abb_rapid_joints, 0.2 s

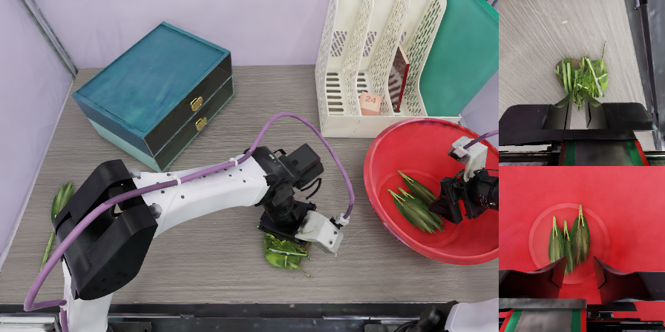R joints -37 94 51 -33 -39 -67, 289 -420 47, 53 39 -75, 57 -82 -2, 59. L joints -55 120 88 -48 22 62, 212 -57 40, -22 -35 -91, -87 49 1, 20. Camera -7 4 707, 50 2 -86, 1 -100 -2
T_ROB_R: MoveAbsJ [-37.4,93.9,50.8,-32.8,-39.4,-66.6], vmax, fine, tool0;
T_ROB_R: g_MoveTo 59.0;
T_ROB_L: MoveAbsJ [-55.1,120.0,88.3,-48.0,21.7,62.3], vmax, fine, tool0;
T_ROB_L: g_MoveTo 19.9;

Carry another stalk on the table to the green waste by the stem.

T_ROB_R: MoveAbsJ [-37.3,93.3,51.2,-33.7,-39.2,-66.5], vmax, fine, tool0;
T_ROB_R: g_MoveTo 60.0;
T_ROB_L: MoveAbsJ [-54.9,119.7,88.4,-48.3,21.7,62.3], vmax, fine, tool0;
T_ROB_L: g_MoveTo 19.8;
